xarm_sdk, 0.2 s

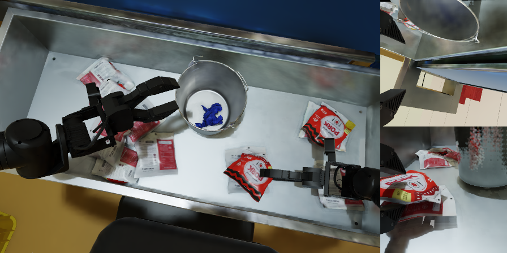R 272 -227 71, -5 87 -49, 2 -49 -87, 50. L 388 82 359, 54 -81 -20, 35 0 94, 75. Camera 159 3 991, 24 5 -97, 19 -98 0
right.set_servo_cartesian([272.2, -227.1, 70.9, -119.4, 0.2, 3.0])
right.set_gripper_position(398)
left.set_servo_cartesian([387.7, 81.5, 358.9, 102.1, 16.3, 37.2])
left.set_gripper_position(590)

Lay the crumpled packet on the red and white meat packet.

right.set_servo_cartesian([274.0, -248.7, 71.8, -122.0, 0.2, 2.6])
right.set_gripper_position(437)
left.set_servo_cartesian([387.8, 81.5, 358.9, 102.1, 16.3, 37.1])
left.set_gripper_position(597)
